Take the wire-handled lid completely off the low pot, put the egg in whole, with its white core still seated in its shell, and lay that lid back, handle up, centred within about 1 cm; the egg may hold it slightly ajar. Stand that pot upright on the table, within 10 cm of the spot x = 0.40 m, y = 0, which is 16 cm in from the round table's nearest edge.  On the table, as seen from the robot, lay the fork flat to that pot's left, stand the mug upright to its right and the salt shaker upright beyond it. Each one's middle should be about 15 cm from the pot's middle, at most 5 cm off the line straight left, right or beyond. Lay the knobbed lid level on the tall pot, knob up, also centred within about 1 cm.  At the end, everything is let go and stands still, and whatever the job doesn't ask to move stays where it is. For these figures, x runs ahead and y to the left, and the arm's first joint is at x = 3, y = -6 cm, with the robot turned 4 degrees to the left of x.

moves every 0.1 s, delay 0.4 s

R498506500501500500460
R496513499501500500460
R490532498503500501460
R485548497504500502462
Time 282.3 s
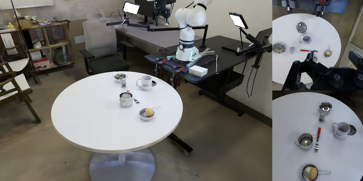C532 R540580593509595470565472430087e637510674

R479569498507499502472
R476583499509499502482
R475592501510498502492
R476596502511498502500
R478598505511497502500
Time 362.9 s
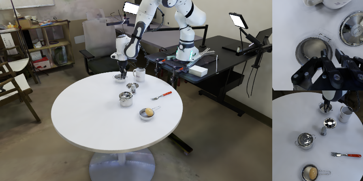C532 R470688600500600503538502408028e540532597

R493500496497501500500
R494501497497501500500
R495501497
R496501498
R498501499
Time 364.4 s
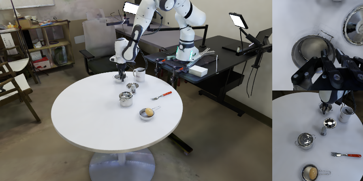C532 R467691599500600500538500407028e537536598

R500499501500500500485
hold
hold
hold
hold
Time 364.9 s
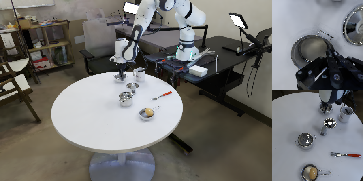C532 R467691599500600500538500407004e537536598

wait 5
R501494500
R502488500
R502479500
R502472500
R503474499
R504479498
R505486498
R506491499
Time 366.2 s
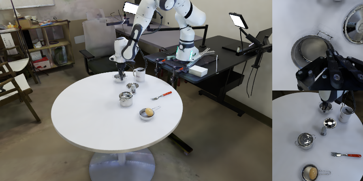C532 R466689600500600499537499407003e538535598

R505494500
R504494500
R501495500
R500496501
R499498501
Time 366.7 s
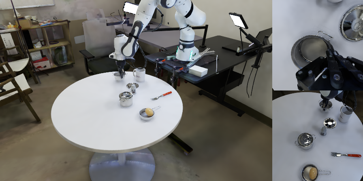C532 R467684599500600499538499407003e540531599

hold
hold
R499501500
R499501499
R499501499
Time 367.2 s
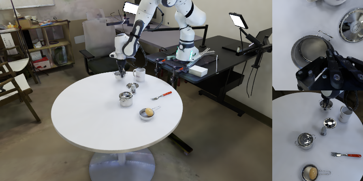C532 R468683599500600500538500408003e541530598

R499501499
R499501499
R499501499
R499501499
R499501499
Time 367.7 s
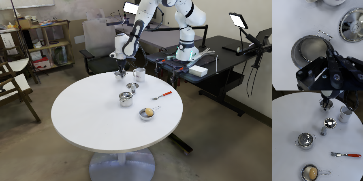C532 R468683599500600500538500408003e542528598

R499501500
R499501500
R498501500
R498501500
R499502500
hold
R505497497500498500497
R511493495
R528479489500493500497
R544466484500490500497
R560448478500487499497
R571435476499485499497
R577429476499484499497
R582429477498484499497
R585443478498484499497
R588459479498485499497
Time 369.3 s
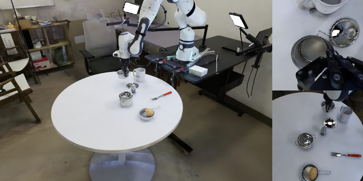C532 R479675592500600502549502413003e551520598

R587484479498485499497
R585504479498484499497
R575528482498485499497
R565545483499487499497
R545557490500490500497
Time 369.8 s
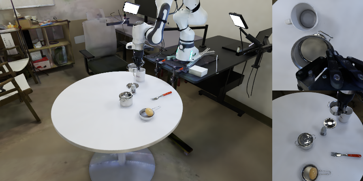C532 R507657581499600501567502425003e570504603

R526565497501492500497
R509564504501495499497
R499561505
R493552504
R492544502
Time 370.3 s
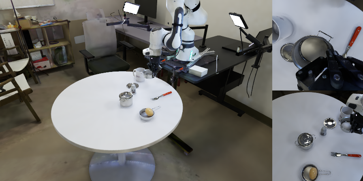C532 R532670573499600499578500437003e571506600

R494533500
R496524500
R498515500
R498508501
R498505502
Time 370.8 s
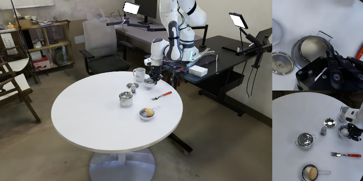C532 R532687574500600500579500438003e556519593

R498503503
R498503504
R498503505
R498503504
R498503503
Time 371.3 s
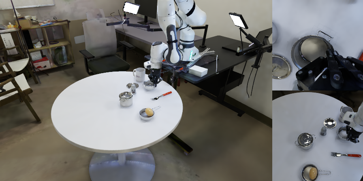C532 R532690573500600499579500438003e553523591

R499502501
hold
hold
hold
hold
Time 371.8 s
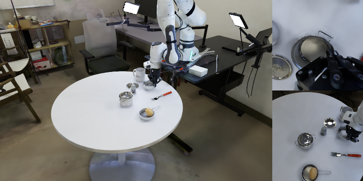C532 R532690574500600500579500439003e552524591

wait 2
R501500500500501500537
R501500500500501500537
R501500500500500500535
R500500500500500500525
R500500500500500500515
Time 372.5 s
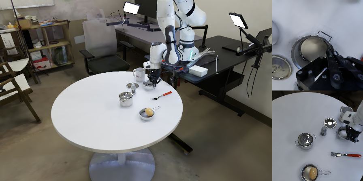C532 R532691574500600500579500439010e552524591

R500500500500500500506
hold
hold
hold
hold
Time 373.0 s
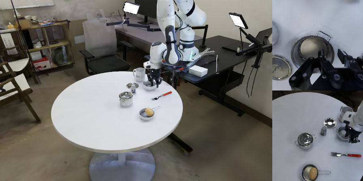C532 R532691574500600500579499439040e553523591

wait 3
R500495500
R500491500
R500478500
R500465500
R500449491500496499500
R502437483500492498500
R501441462498484497500
R502450447497477495500
R499468435497470493500
R492483429499466493500
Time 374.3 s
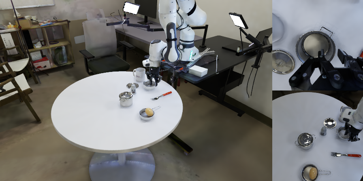C532 R528680570500600500583500444040e561517592

R485494425500462493500
R481501422501460493500
R479509420502459493500
R479515418503458493500
R479520417503458493500
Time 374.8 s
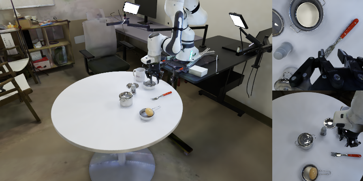C532 R528668544508600496598491480040e570512591

R478523416504458493500
R478521423504462493500
R477517430505465494500
R480514448504473496500
R483511462504480498500
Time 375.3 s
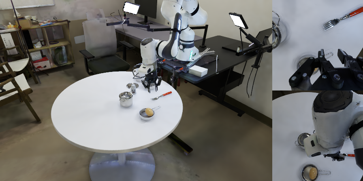C532 R523669514517599504594483531040e565525581

R488509478503488499500
R491507489503493499500
R494505496503495500500
R495503500503497500500
R497501502503497500500
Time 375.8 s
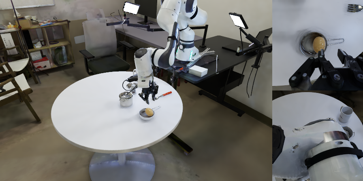C532 R519672497519598510582478554040e561539573

R498501502503497500500
R499501501
hold
hold
hold
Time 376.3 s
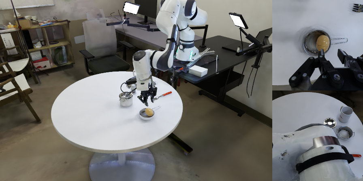C532 R518673496519597512580477556040e560543572

hold
hold
hold
hold
R500506501500505500520
